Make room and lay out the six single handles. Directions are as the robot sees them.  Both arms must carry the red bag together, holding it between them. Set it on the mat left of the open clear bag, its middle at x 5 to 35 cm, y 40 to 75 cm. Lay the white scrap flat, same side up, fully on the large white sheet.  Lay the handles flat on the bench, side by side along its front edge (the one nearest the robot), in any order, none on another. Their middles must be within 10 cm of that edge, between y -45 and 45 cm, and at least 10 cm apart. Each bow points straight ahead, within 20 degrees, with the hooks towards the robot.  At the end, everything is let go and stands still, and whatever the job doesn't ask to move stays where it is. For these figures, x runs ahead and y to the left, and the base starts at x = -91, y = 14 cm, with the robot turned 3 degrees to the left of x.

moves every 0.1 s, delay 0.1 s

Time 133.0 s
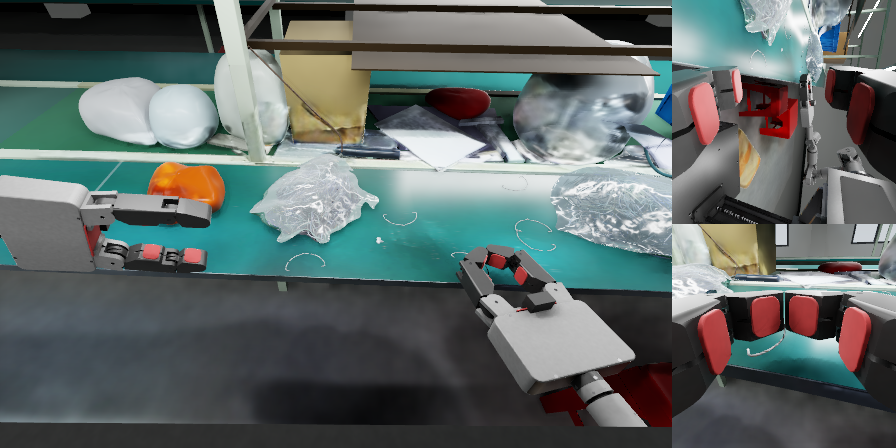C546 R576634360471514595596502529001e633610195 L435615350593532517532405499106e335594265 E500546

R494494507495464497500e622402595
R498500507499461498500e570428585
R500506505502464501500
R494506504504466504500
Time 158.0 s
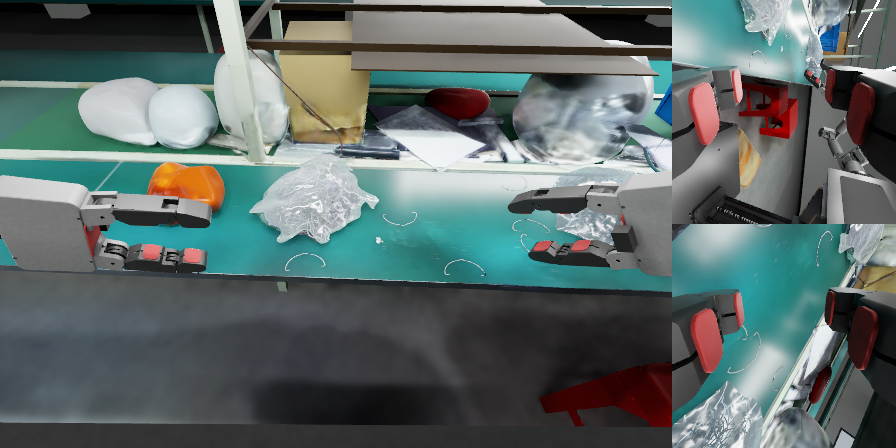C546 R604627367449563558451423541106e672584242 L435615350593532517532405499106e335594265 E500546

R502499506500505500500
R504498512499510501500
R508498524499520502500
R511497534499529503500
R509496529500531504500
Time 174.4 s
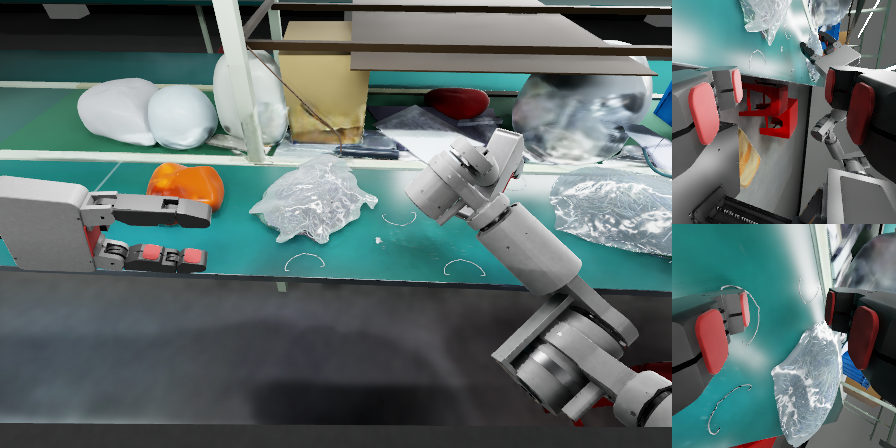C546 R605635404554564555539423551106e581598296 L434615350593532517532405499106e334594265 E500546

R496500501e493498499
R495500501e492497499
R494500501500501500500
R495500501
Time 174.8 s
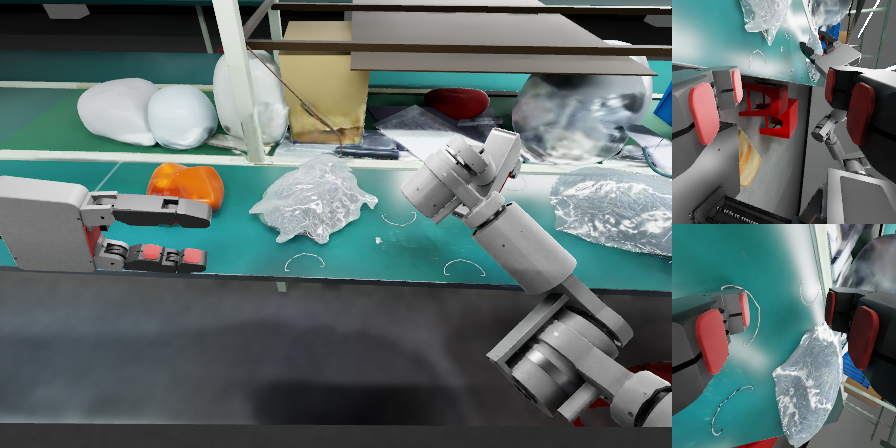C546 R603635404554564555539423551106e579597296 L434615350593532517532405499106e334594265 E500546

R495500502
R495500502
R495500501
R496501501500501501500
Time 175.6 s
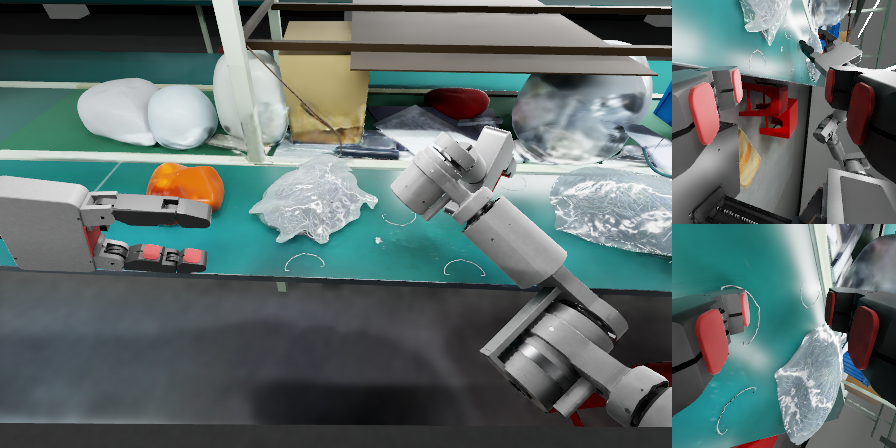C546 R601635405555564554540423551106e577595297 L434615350593532517532405499106e334594265 E500546

hold
hold
hold
R500500500
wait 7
R499491500
R499482500
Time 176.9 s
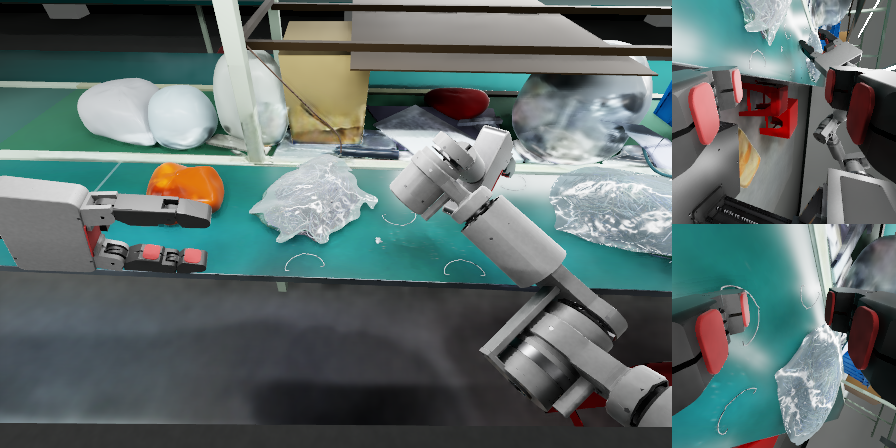C546 R601634405554564554540424551106e577595297 L434615350593532517532405499106e334594265 E500546

R479477498500490501500
R458474496500479501500
R446479494500473502500
R441485493500471503500
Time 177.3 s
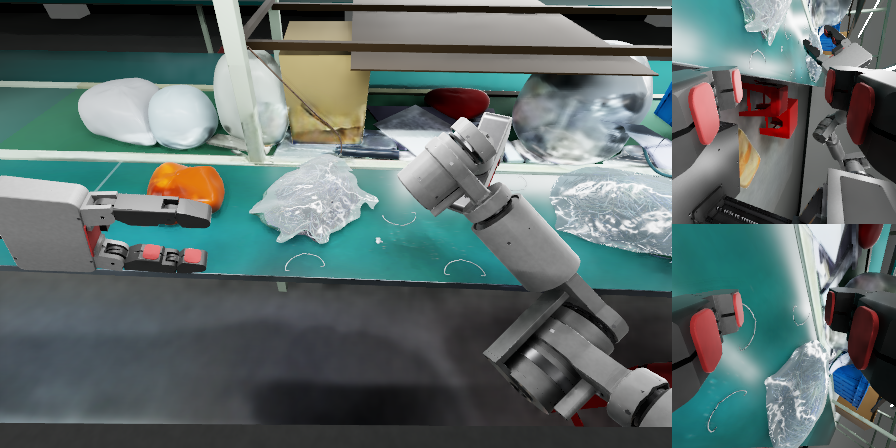C546 R585624404538565566528424559106e579597296 L434615350593532517532405499106e334594265 E500546

R437489493500469503500
R436492493500468502500e521510498
R436498493500468502500e525509500
R437502493499468503500
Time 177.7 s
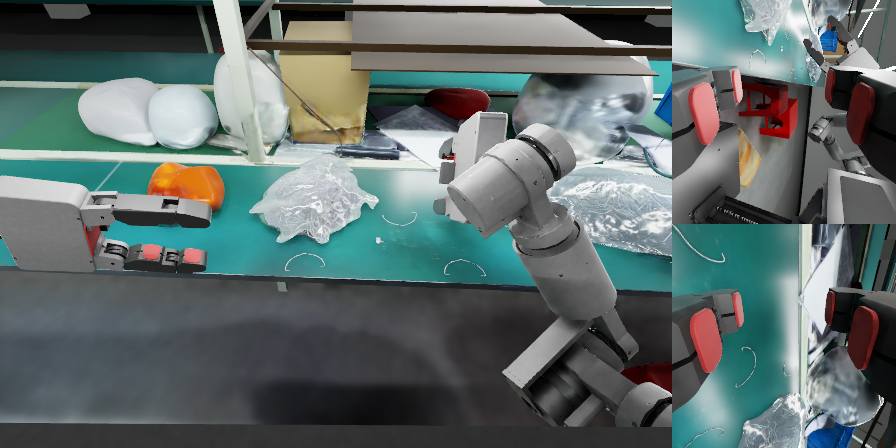C546 R559621402502566575501425566106e585604293 L434615350593532517532405499106e334594265 E500546

R437509493499469503500
R437512494500469503500
R437515494500468503500
R438515494500469503500
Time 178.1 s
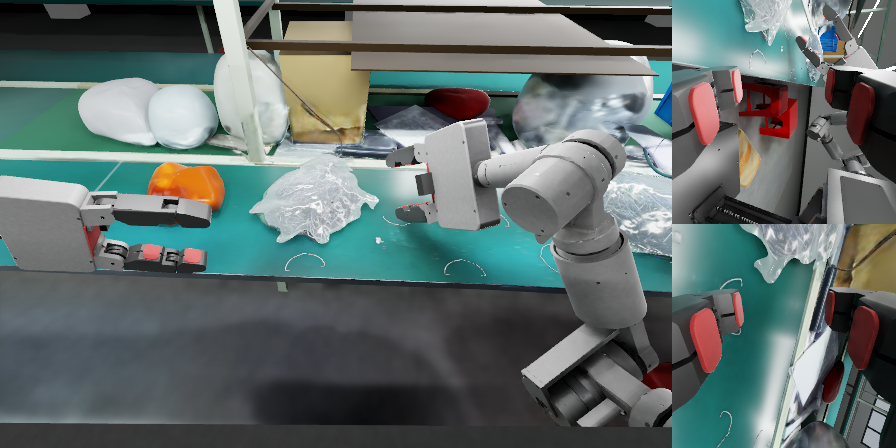C546 R532625399465565567475424560106e593607291 L434615350593532517532405499106e334594265 E500546

R460519496500481502500
R482521498500493502500e511508493
R495517499e511506494
R499509499
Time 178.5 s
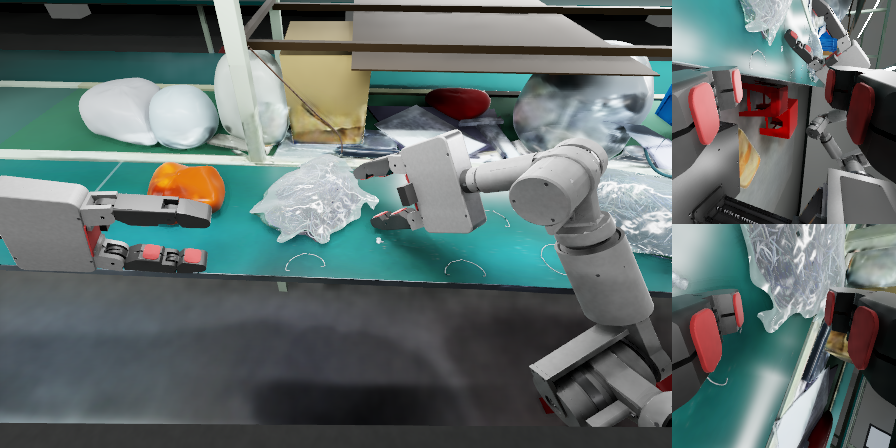C546 R521634398453565560466424556106e597609290 L434615350593532517532405499106e334594265 E500546

R500500500
R500500500
hold
hold
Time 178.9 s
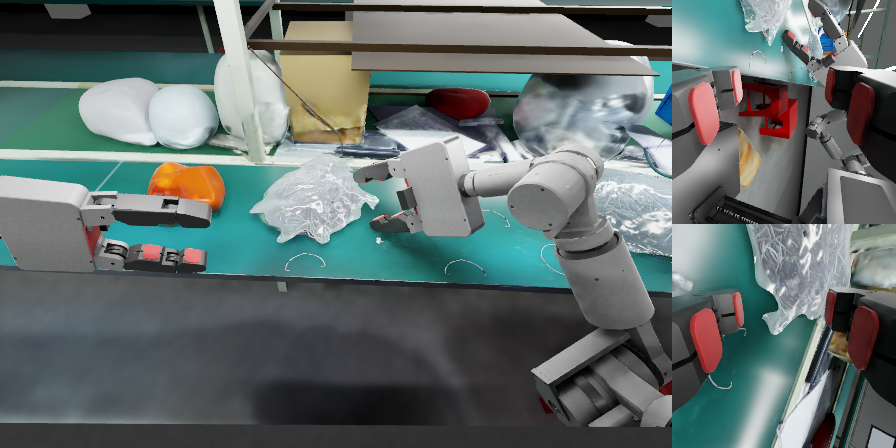C546 R521633399452564560467424555106e598610290 L434615350593532517532405499106e334594265 E500546

R501499501
R502499502
R503500502
R504500503
R506500506e512497503
R508502508e514497502
R508504507501502500500
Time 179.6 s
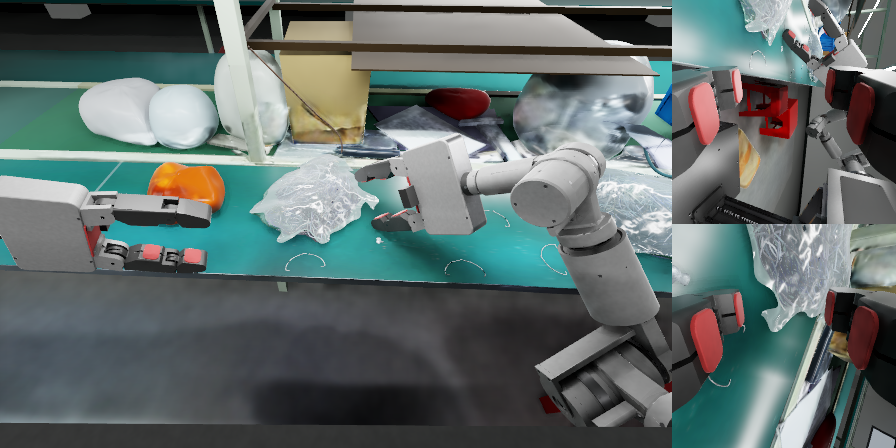C546 R523633401452564560467423555106e600609290 L434615350593532517532405499106e334594265 E500546

R506504505
R504502503500504500500
R503500502500505500500
R504499503500505499500
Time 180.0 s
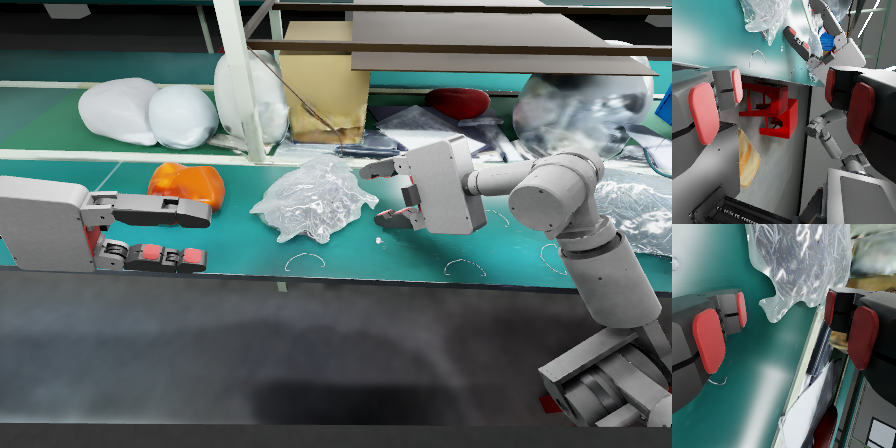C546 R525634403455563563470423556106e600610290 L434615350593532517532405499106e334594265 E500546

R504500503500504499500
R504500503500504500500e502499500
R503500503500505500500e503498501
R503500503500505500500
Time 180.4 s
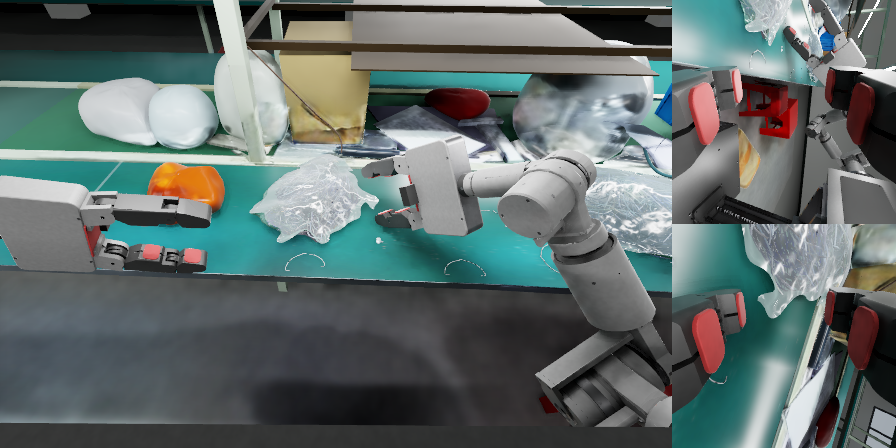C546 R526634404460563566474423558106e599610289 L434615350593532517532405499106e334594265 E500546

R503499503500505500500
R504499503500505500500
R505500503500504499500
R504501503500504499500
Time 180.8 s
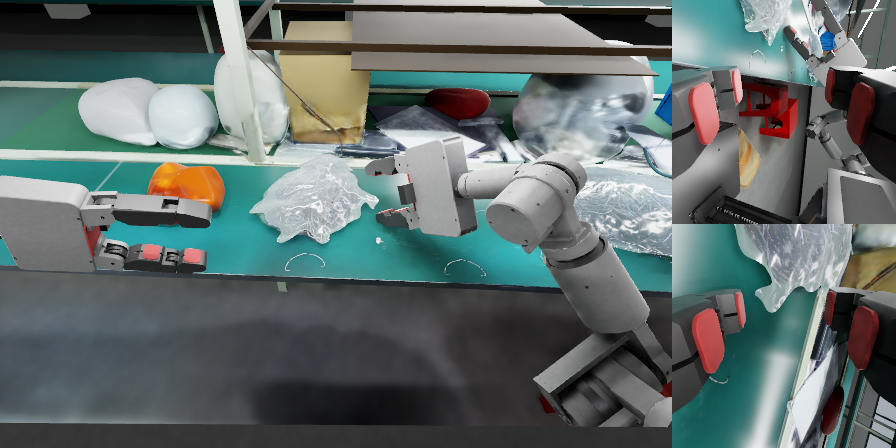C546 R528634405464564568478423560106e598609290 L434615350593532517532405499106e334594265 E500546

R504500503500505500500
R504500504500505500500e504497502
R504500503500505500500e505495504
R505500503500505499500
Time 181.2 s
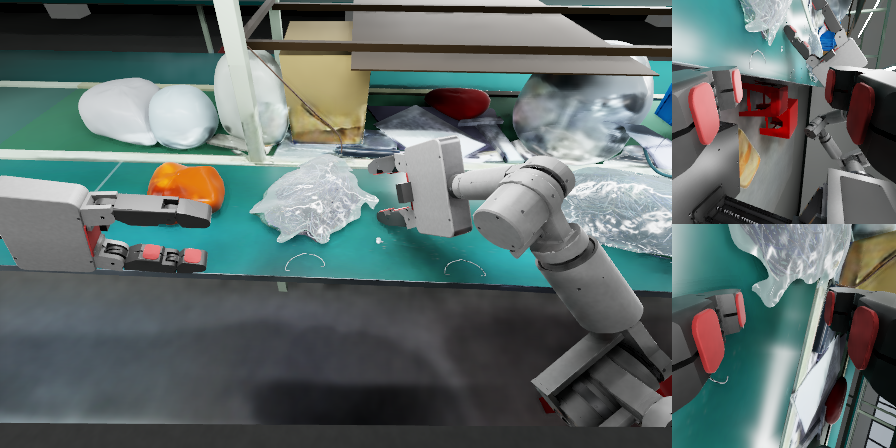C546 R529634406469564571483423562106e597609290 L434615350593532517532405499106e334594265 E500546

R504500503500504500500
R503500502
R503500502500502500500
R503499502500503499500
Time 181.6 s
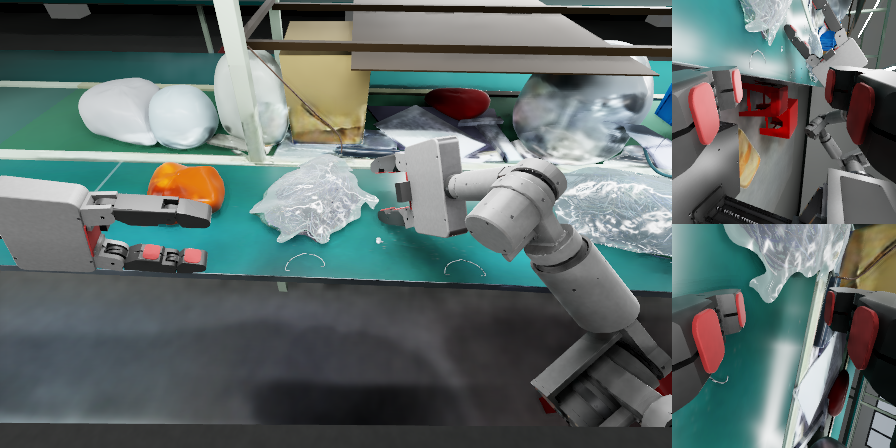C546 R530634407472564572486423562106e597608291 L434615350593532517532405499106e334594265 E500546

R503500502500503499500e503495504
R503500502500503500500e505495504
R504500502500503500500
R504500501500503500500
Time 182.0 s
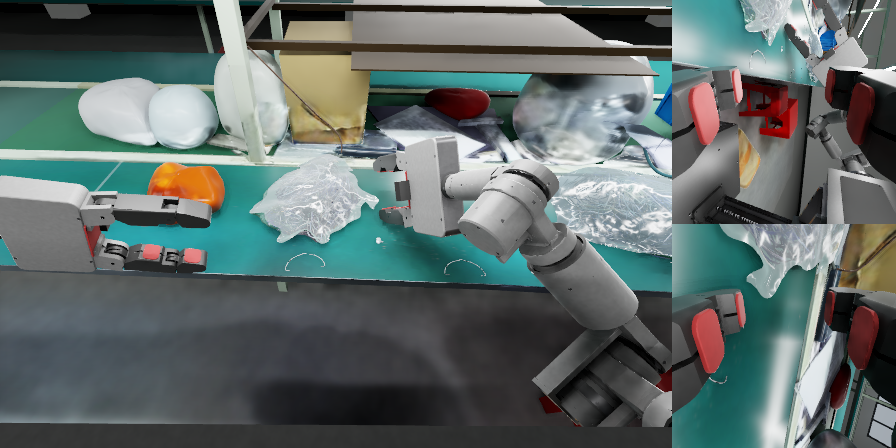C546 R531634408476564573488423563106e596607292 L434615350593532517532405499106e334594265 E500546

R503500502500503500500
R504500502500504499500
R504500502500503499500
R503499502500503500500e503495504
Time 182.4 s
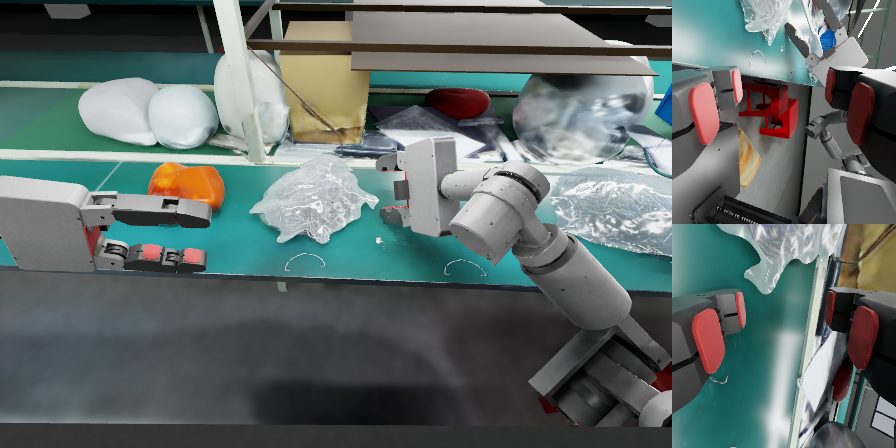C546 R532634409480564574491423563106e595606292 L434615350593532517532405499106e334594265 E500546

R504499502500503500500e503495504
R504500501500503500500
hold
hold
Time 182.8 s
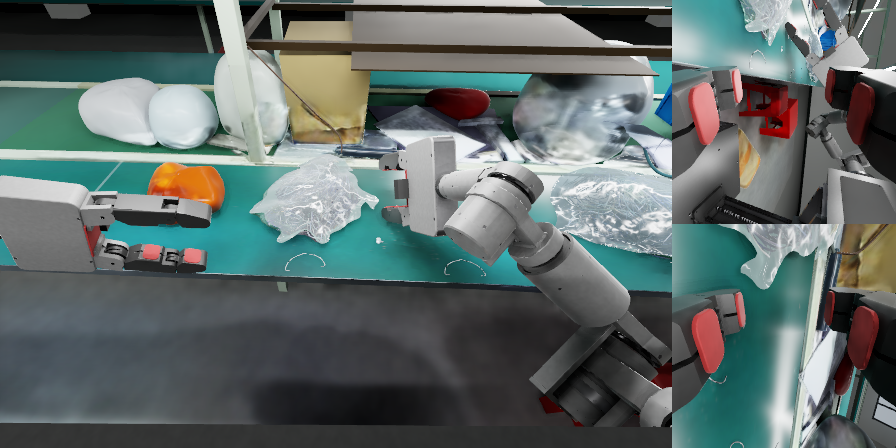C546 R534634409482564575494423564106e595605293 L434615350593532517532405499106e334594265 E500546

hold
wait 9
R502499501500502500500
R504497502500504500500
R505497502500505500500
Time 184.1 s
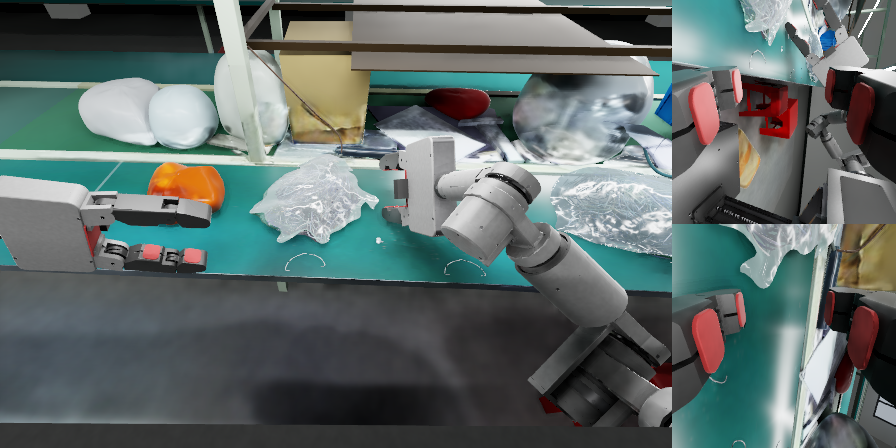C546 R535634409484564575496423564106e594605293 L434615350593532517532405499106e334594265 E500546

R504499502500505500500
R504501503500505500500
R504501502500505500500e500495504
R504500502500505500500e501494504
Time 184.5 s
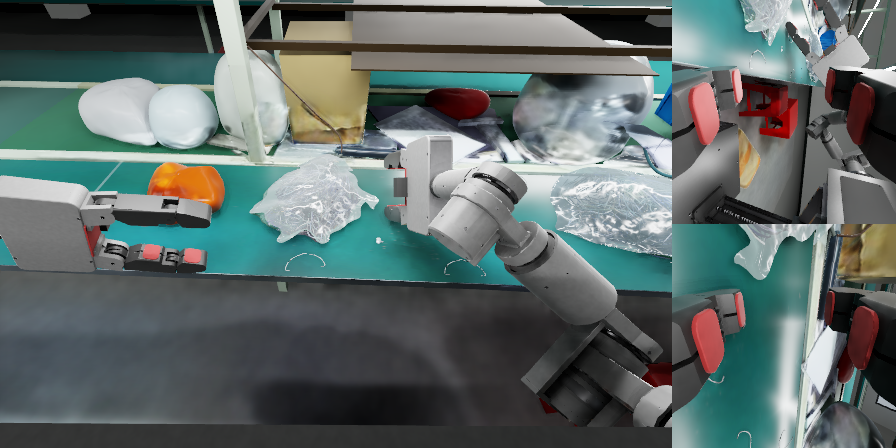C546 R537634410490564576500423564106e592604294 L434615350593532517532405499106e334594265 E500546

R504500502500504500500
R504499502500504500500
R505499502500505501500
R505499502500505500500
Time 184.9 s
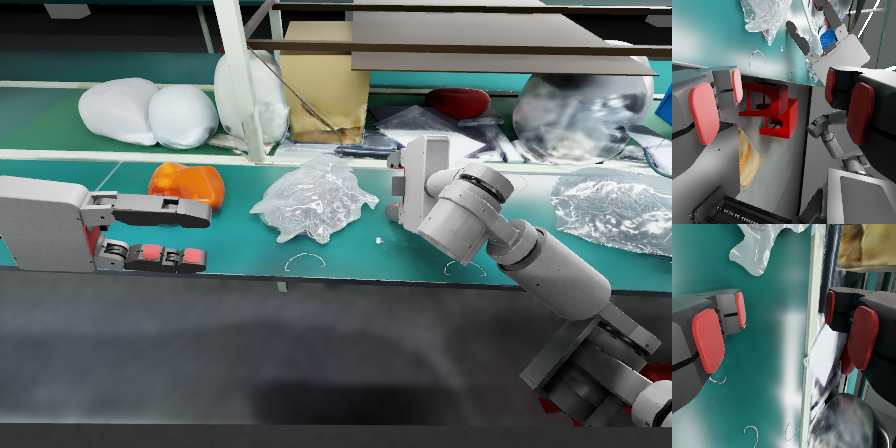C546 R538634411495564577505424564106e590602295 L434615350593532517532405499106e334594265 E500546

R505499501500505500500
R505499501500505500500
R506499502500505500500
R505501502500504500500
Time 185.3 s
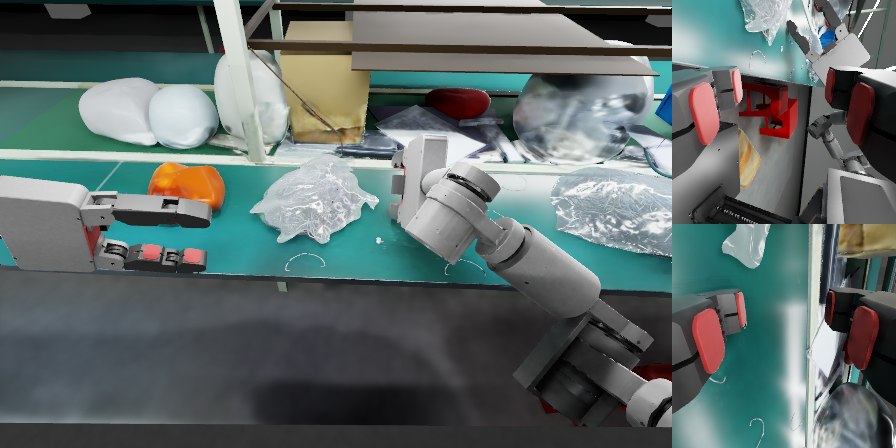C546 R540634412500564577509424564106e587601295 L434615350593532517532405499106e334594265 E500546

R505501501500504500500
R506500501500505500500
R506499501500505500500
R506499501500505500500
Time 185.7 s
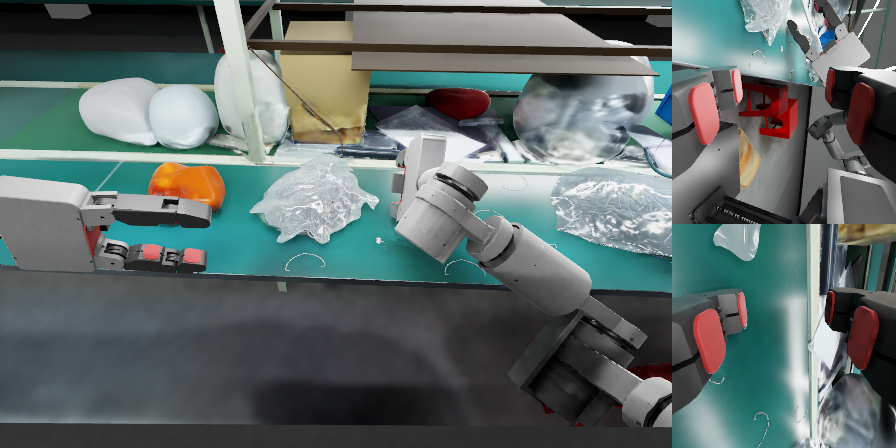C546 R543634412505564576514424563106e584600295 L434615350593532517532405499106e334594265 E500546

R506499501500505500500e489500497
R506498500500505500500e488501496
R506499500500505500500
R506500500500504500500
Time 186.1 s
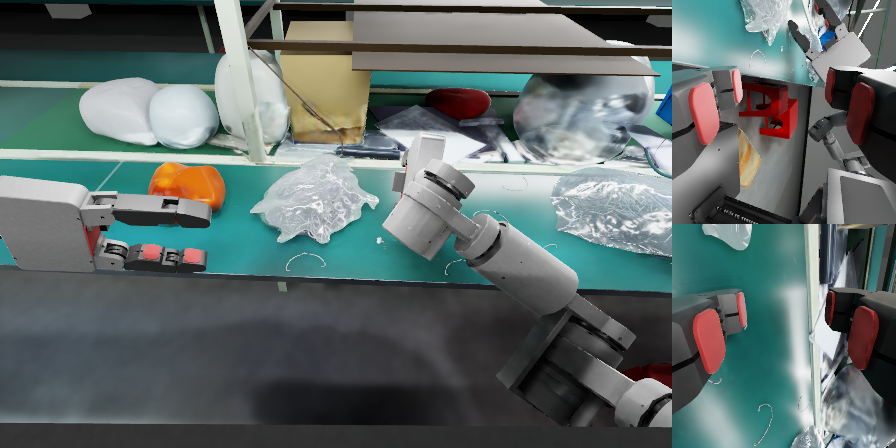C546 R545634412511564576518424562106e580599295 L434615350593532517532405499106e334594265 E500546

R506501500500504500500
R507501500500505500500
R507499500500505500500
R509498500501504500500
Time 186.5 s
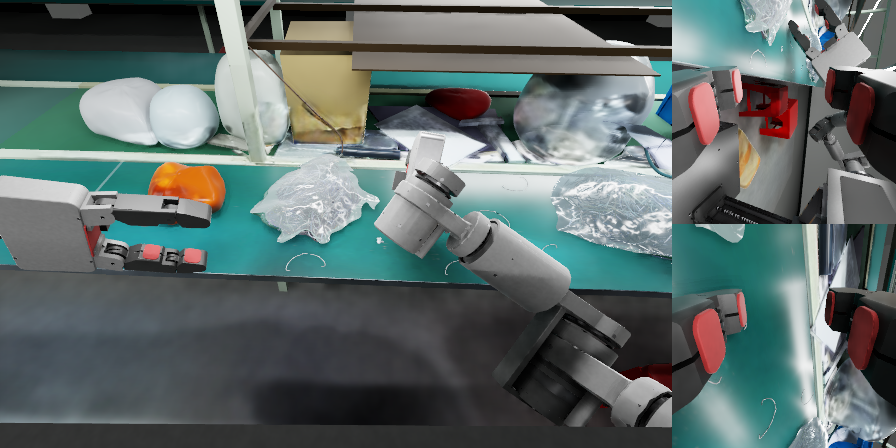C546 R548634412516564575522424561106e578598295 L434615350593532517532405499106e334594265 E500546

R506501499500502500500e495504496
R506502499500502500500e494503496
R505500499
R505499500500502500500
